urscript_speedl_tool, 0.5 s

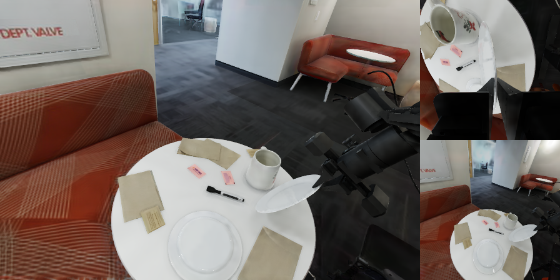R 290 340 315, -32 92 20, 64 37 -67, 1. Camera 522, 7 60 80, 99 -11 0

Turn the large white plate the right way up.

speedl(in_tool([-0.062, 0.068, 0.062, 0.36, 0.48, 0.31]), a=5)
rq_move(255)
